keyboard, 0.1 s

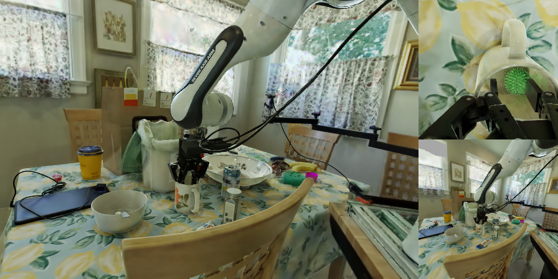R -48 313 678, 0 100 0, -86 0 -51, 38. Camera 384, 2 21 98, 100 -7 0

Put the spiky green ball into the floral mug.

> r5
